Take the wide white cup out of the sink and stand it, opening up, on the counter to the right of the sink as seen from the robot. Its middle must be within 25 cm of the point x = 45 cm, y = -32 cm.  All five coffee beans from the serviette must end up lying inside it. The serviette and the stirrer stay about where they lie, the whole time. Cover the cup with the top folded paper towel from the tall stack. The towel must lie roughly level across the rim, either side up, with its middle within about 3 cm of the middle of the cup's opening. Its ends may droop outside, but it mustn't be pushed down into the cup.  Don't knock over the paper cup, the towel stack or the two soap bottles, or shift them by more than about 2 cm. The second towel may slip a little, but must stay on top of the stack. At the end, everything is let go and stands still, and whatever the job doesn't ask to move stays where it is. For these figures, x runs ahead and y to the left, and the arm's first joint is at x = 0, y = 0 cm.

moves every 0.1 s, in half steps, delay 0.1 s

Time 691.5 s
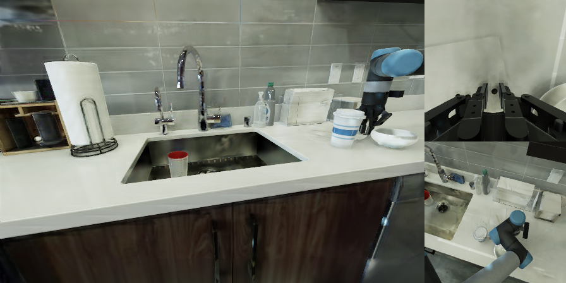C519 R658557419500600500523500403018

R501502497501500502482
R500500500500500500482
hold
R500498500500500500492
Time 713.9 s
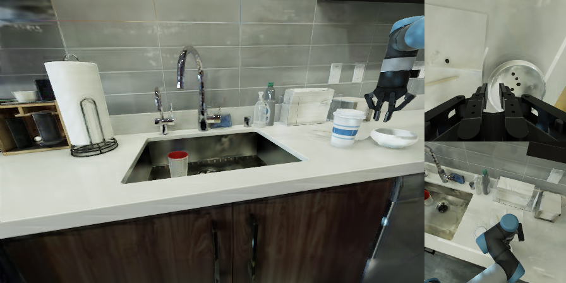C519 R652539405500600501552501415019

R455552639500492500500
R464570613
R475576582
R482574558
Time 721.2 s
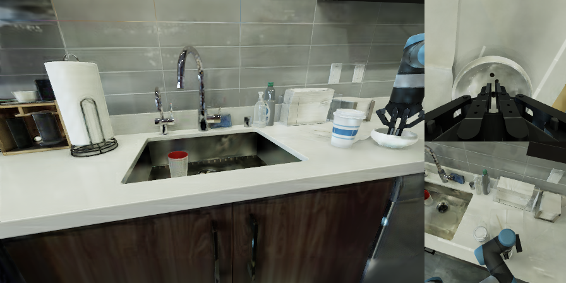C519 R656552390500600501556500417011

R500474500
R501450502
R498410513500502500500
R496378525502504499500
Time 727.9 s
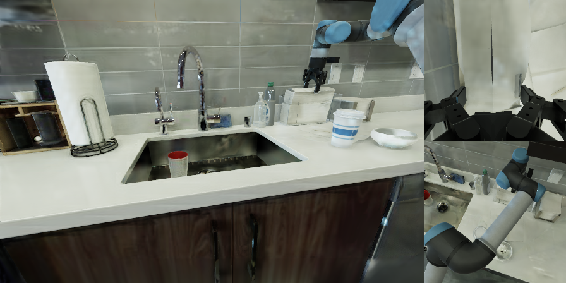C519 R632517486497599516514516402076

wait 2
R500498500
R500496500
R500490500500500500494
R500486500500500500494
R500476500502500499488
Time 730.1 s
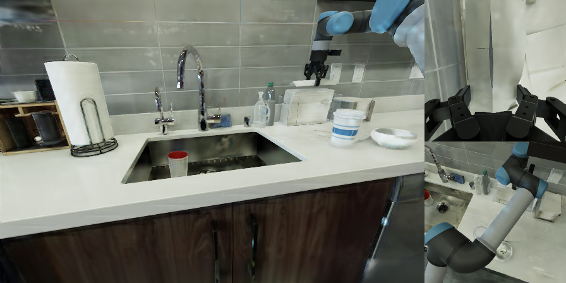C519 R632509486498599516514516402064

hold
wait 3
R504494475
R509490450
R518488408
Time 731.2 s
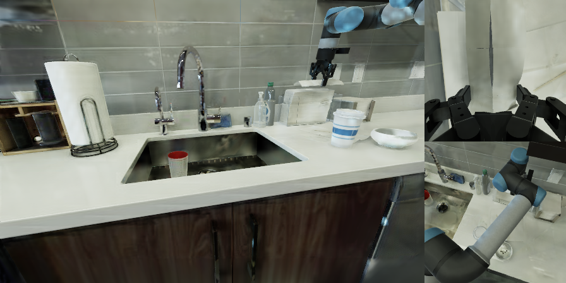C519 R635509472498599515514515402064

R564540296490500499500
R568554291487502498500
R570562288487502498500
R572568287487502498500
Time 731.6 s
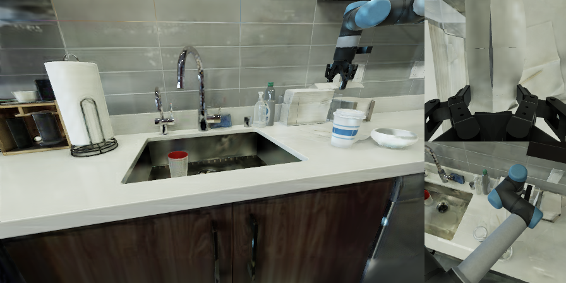C519 R642514449498599511514511402064

R573570289486500499500
R569570298487500498500
R562572306487500498500
R552578321490500499500
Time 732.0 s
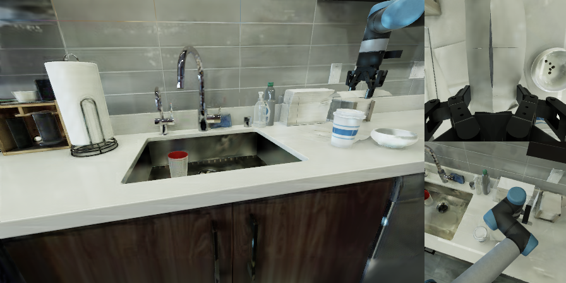C519 R650522425499600505514505401064

R543582330490500499500
R529594349493500499500
R516604363
R506602387
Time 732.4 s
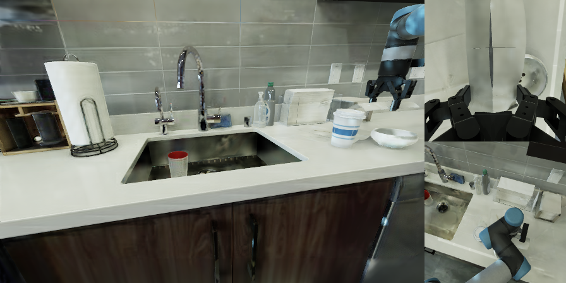C519 R656532404500600501514501401064

R501596406
R497578433
R498562455
R499540473
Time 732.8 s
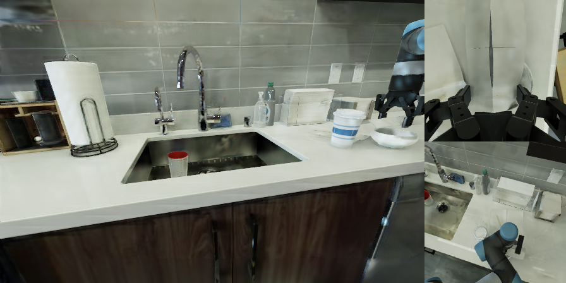C519 R656544393500600500514500401064

R500524484
R501512490
R502506495
R502502495
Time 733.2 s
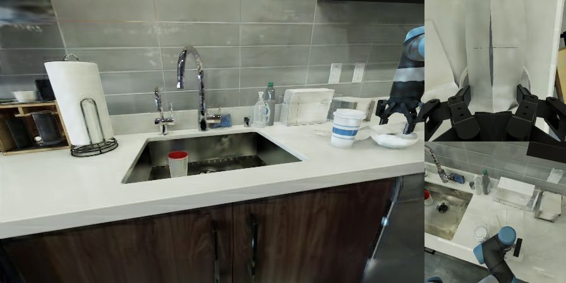C519 R656548391500600500514500401064

hold
hold
hold
hold
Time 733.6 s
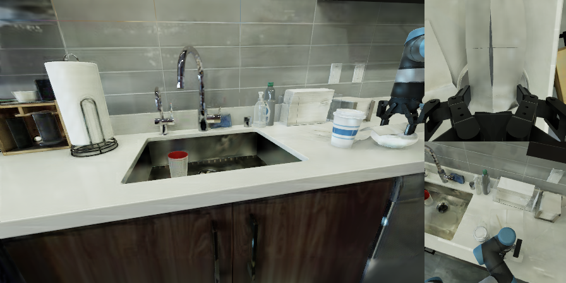C519 R656548390500600500514500401064

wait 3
R499498503500500500507
R499498503500500500507
R499498503502500499514
R499498503500500500514
R499500503500500500515
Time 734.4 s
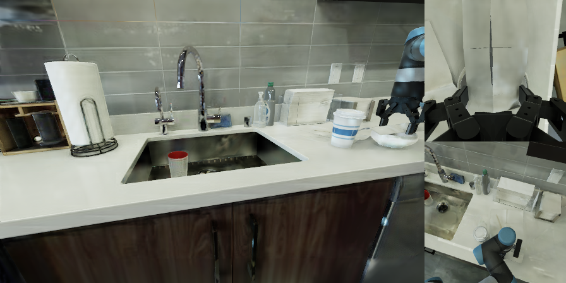C519 R656548390500600500514500401071

R500500500500500500514
R500500500500500500508
R500500500500500500507
R500484500
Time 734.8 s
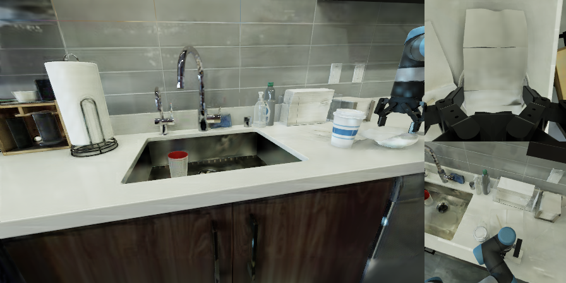C519 R656547390500600500514500401085

R500468500
R498444505
R498424513
R495398523
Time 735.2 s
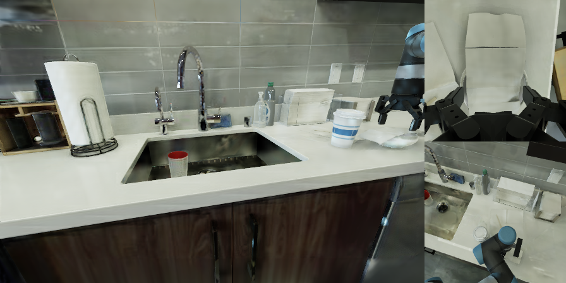C519 R656544391500600500514500401085

R493378533
R494384535
R495394532
R496424523
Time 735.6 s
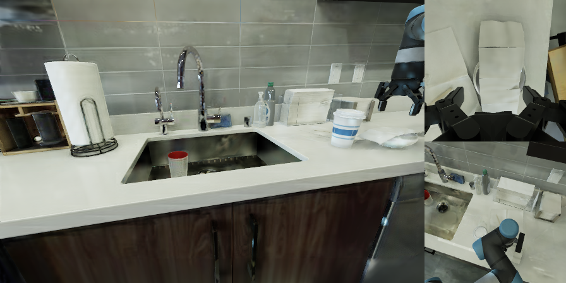C519 R655532394500600500514500401085

R496450514
R497472506
R499486503
R498492501
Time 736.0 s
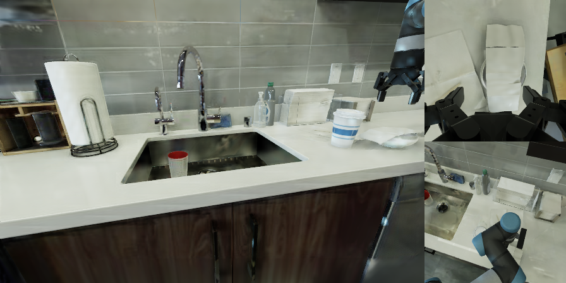C519 R655525396500600500514500401085

R500496500
hold
hold
hold
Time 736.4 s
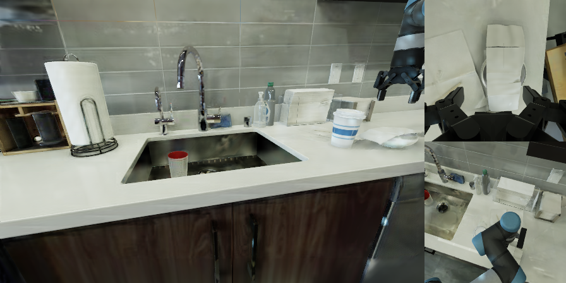C519 R655524396500600500514500401085

hold
hold
hold
hold
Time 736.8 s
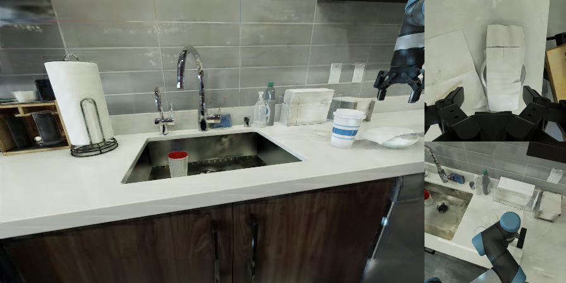C519 R655524396500600500514500401085

hold
hold
hold
hold
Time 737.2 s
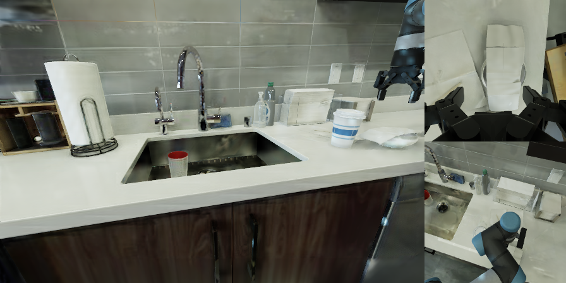C519 R655524396500600500514500401085

hold
hold
hold
hold
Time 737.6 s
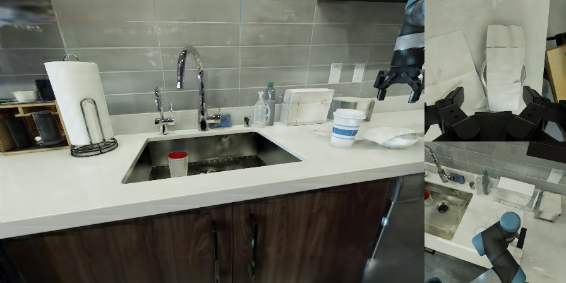C519 R655524396500600500514500401085

done
